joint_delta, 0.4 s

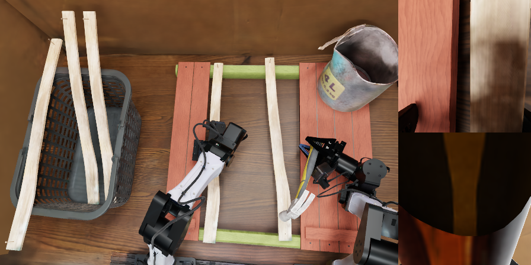R joints -14 108 34 72 -72 -63, 381 -179 170, 53 85 0, 43 -26 86, 36. L joints -28 116 80 -47 -26 -24, 385 123 52, 31 34 -89, 0 -94 -35, 78. Camera 156 7 1128, 26 13 -96, 4 -99 -13

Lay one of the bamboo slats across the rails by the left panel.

R500500500500500500464 L530459461521499548501
